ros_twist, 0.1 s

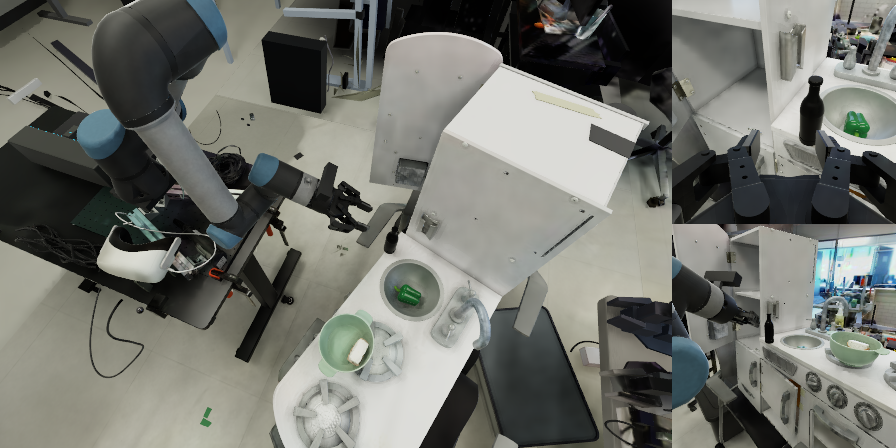R 665 117 88, 86 20 -47, 23 -97 -1, 50. Camera 782 -325 802, -21 47 -86, 91 41 0

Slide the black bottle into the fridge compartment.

twist: {linear: {x: 0.007, y: -0.013, z: -0.006}, angular: {x: -0.04, y: -0.02, z: 0.03}}
gripper: {position: 0.052}
